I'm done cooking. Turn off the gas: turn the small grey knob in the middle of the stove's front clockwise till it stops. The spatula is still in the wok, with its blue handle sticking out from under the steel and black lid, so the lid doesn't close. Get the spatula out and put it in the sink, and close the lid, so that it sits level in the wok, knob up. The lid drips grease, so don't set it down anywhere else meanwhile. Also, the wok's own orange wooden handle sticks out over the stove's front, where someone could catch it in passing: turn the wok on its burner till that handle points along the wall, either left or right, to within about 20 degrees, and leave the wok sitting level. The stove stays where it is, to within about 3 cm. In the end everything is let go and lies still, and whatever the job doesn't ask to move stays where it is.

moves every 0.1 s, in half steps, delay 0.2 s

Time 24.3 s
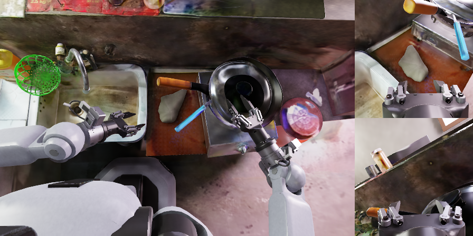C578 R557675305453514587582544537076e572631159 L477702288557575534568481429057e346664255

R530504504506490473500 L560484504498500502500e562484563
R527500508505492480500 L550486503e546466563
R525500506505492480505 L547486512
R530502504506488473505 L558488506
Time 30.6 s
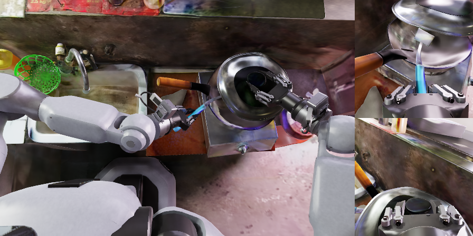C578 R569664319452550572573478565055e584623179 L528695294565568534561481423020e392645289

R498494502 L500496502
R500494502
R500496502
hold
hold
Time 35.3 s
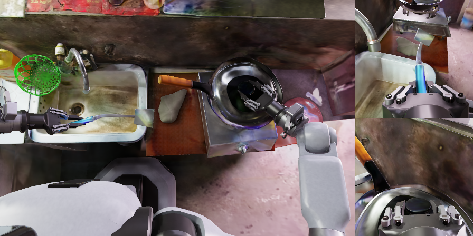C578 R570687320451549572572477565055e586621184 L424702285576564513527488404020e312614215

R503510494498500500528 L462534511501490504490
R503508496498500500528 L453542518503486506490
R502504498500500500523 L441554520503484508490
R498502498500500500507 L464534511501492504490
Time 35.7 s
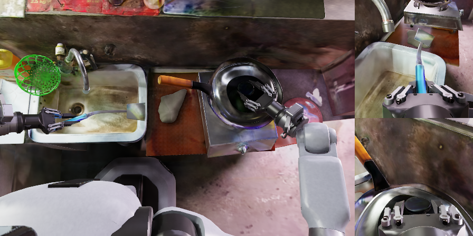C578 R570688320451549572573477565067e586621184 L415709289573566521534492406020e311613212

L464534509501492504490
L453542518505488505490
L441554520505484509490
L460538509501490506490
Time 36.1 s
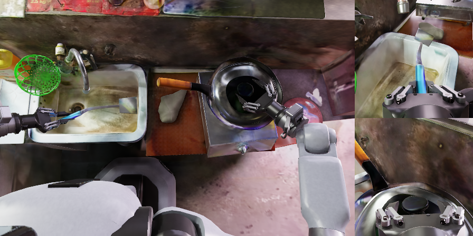C578 R570689320451549572573477565081e586621184 L407716293569567528541496409020e311613211

R506486489 L470540510501492504490
R513474480 L467552520503490505490
R517466480 L459562519501490506490
R517464478 L471566518501492504490
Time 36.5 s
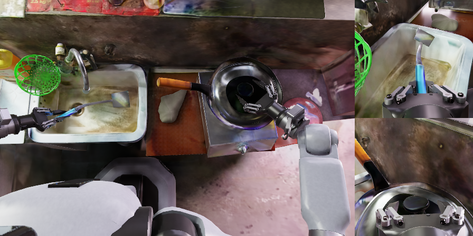C578 R571687318451550572573477565081e585621182 L399724297563568536549501413020e311614213

R518462474 L483572522501492504490
R517466476 L490568515499494504490e507538535
R520464472 L500566516e509544536
R525462467 L509570521
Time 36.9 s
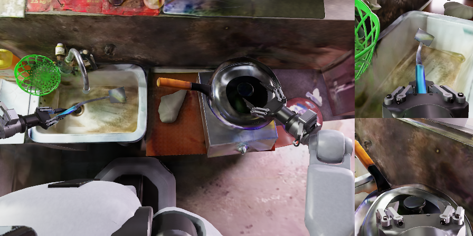C578 R574680313451549572573477565081e583623176 L395736302559569541553504416020e313618221

R524468471 L512558518
R527464467 L506558515
R529462462 L504558513
R528468470 L505550509
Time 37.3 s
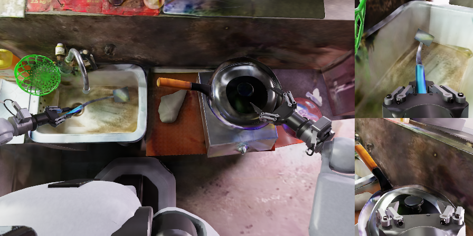C578 R578674307451549572572477565081e581624171 L397748306559569542554505416020e315626229

R514486488 L503542505
R504496499 L501540504
L502536502e511528508
L498526502e506520501
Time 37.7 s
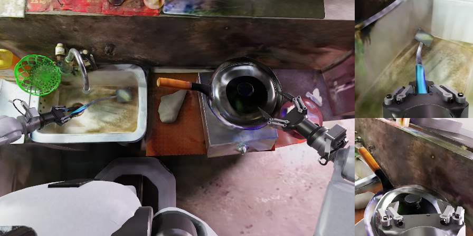C578 R582669302451549572573477565081e579624168 L399756308559569542554505416020e318632235

L500520502
L500518502
L500518500
L498516502
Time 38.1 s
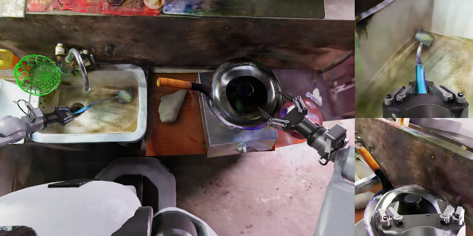C578 R582669302451549572573477565081e579624168 L399761309559570541554504416020e319636237

L498518500
L498520500
L496518497
L494514497
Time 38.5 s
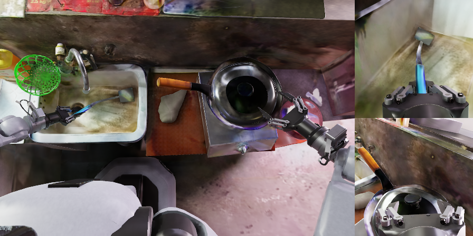C578 R582669302451549572573477565081e579624168 L400763310559569542554504416020e320637238

L494510497
L495508495
L497506495
L497506495
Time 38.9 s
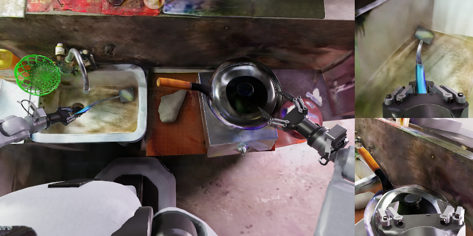C578 R582669302451549572573477565081e579624168 L400764310559569542554504416020e321638239

L496506497
L496504497
L496504497
hold
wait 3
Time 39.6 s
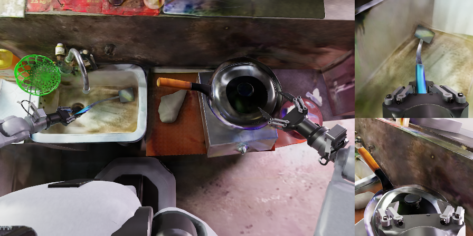C578 R582669302451549572573477565081e579624168 L400765310558570541554504416020e321638239

L500500500500500500517
L500500500500500500517
L502500500500500500514
hold
hold
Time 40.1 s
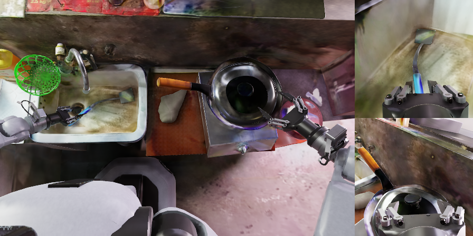C578 R582669302451549572573477565081e579624168 L399765310558570541554504416033e321638238

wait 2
L497468494
L489438488
L486418482
L487412478
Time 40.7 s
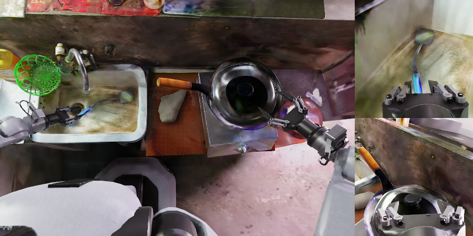C578 R582669302451549572573477565081e579624168 L398762308558570541555504416035e320636236

L484406470
L480402467
L479400463
L479400463
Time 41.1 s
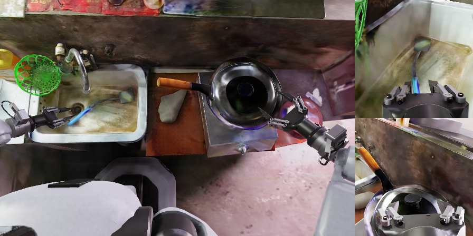C578 R582669302451549572573477565081e579624168 L394745303558571541555504416035e314624224

L479398459
L480396457
L489436476
L500476498
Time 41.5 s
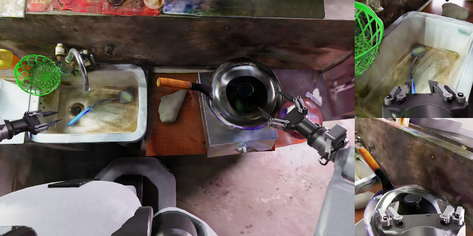C578 R582669302451549572573477565081e579624168 L388726294558571541555504416035e311612206

L504496501
L502496502
hold
hold
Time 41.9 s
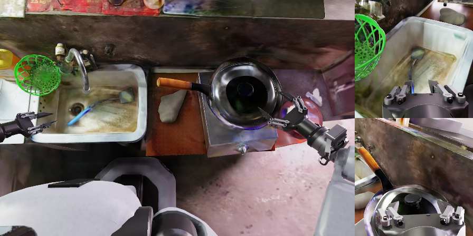C578 R582669302451549572573477565081e579624168 L387720292558570541555504416035e312608200

hold
hold
hold
hold
hold
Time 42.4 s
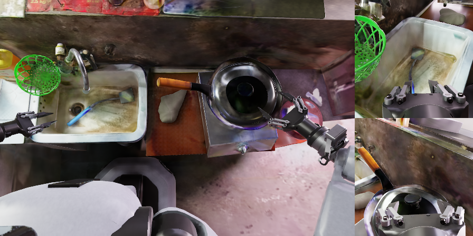C578 R582669302451549572573477565081e579624168 L387720292558570541554504416035e312608200

hold
hold
hold
hold
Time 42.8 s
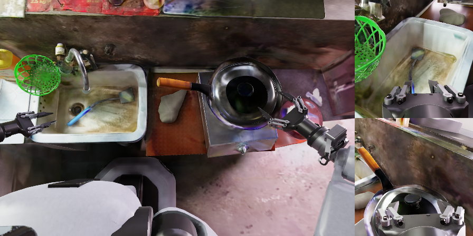C578 R582669302451549572573477565081e579624168 L387720292558570541554504416035e312608200

hold
hold
hold
hold
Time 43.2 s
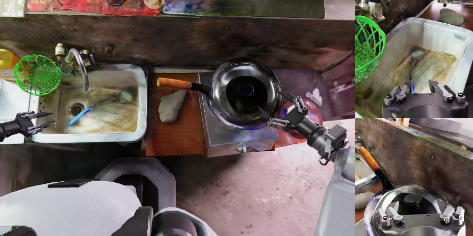C578 R582669302451549572573477565081e579624168 L387720292558570541554504416035e312608200

done
